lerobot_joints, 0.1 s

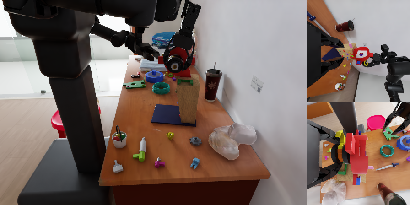R joints 95 -166 -92 -90 -5 87 91, 426 -21 276, -25 6 -97, 95 -19 -26, 70. L joints 38 54 7 -117 38 -10 -34, 353 209 251, 57 -80 -21, -81 -58 1, 35. Camera 307 -780 552, 3 86 -51, 100 -4 -1
{"right_j1.pos": 95.5, "right_j2.pos": -166.2, "right_j3.pos": -92.0, "right_j4.pos": -90.1, "right_j5.pos": -5.1, "right_j6.pos": 86.7, "right_j7.pos": 91.2, "right_grip.pos": 74, "left_j1.pos": 38.1, "left_j2.pos": 53.8, "left_j3.pos": 7.1, "left_j4.pos": -116.7, "left_j5.pos": 37.6, "left_j6.pos": -9.6, "left_j7.pos": -33.6, "left_grip.pos": 37}

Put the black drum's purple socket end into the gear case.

{"right_j1.pos": 94.1, "right_j2.pos": -166.9, "right_j3.pos": -91.3, "right_j4.pos": -88.9, "right_j5.pos": -8.8, "right_j6.pos": 86.4, "right_j7.pos": 88.5, "right_grip.pos": 30, "left_j1.pos": 38.1, "left_j2.pos": 53.8, "left_j3.pos": 7.1, "left_j4.pos": -116.7, "left_j5.pos": 37.6, "left_j6.pos": -9.6, "left_j7.pos": -33.6, "left_grip.pos": 38}
